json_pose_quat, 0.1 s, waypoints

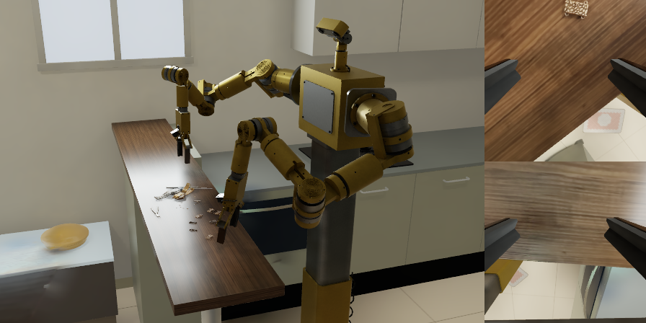R 433 -454 44, 2 1 -100, 5 -100 -1, 91. L 469 239 30, 11 -19 -98, -66 -75 7, 91. Camera 946 1674 835, -33 -88 -34, -94 35 0
{"right": {"position": [0.433, -0.454, 0.044], "rotation": [0.006, -1.000, -0.025, -0.011], "gripper": 0.091}, "left": {"position": [0.469, 0.239, 0.030], "rotation": [0.069, 0.932, -0.347, 0.083], "gripper": 0.091}}

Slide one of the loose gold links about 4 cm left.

{"right": {"position": [0.434, -0.455, 0.044], "rotation": [0.005, -1.000, -0.025, -0.012]}, "left": {"position": [0.503, 0.188, 0.039], "rotation": [0.057, 0.899, -0.417, 0.124]}}
